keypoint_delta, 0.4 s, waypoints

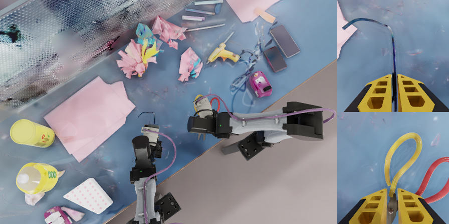R 142 1126 214, -18 90 40, 91 0 42, 12. L -63 1118 131, 11 75 65, 99 -2 -15, 4. Camera 1167, 0 98 20, 100 0 0

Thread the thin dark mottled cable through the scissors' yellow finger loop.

R470475537475502451447508450 L497491512533473512543479514
